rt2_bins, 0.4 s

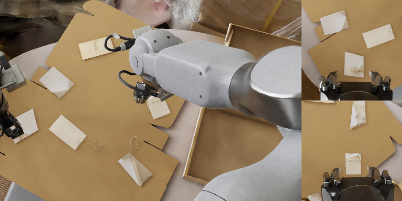R 428 -98 75, 1 -1 -100, 68 -74 1, 65. L 249 211 74, 0 0 -100, -62 -79 0, 77. Camera 147 -187 1118, 25 9 -96, 35 -94 0

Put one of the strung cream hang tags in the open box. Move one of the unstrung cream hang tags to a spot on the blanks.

0 129 128 120 128 128 128 91 129 128 120 128 128 128 54
